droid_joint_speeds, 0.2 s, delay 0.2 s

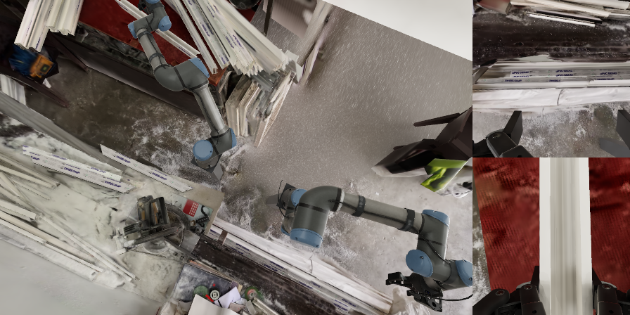R joints -215 -140 -45 -68 98 -24, -597 -977 191, -6 -32 -94, -98 20 0, 43. L joints 8 -84 -83 -108 62 99, 195 759 439, 48 -1 -87, 0 -100 1, 87. Camera 194 2 1518, -18 -9 -98, -45 89 0

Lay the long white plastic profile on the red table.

[0.00, -0.10, -0.25, 0.36, 0.00, 0.00, 0.96, 0.00, 0.00, 0.00, 0.00, 0.00, 0.00, 0.00]
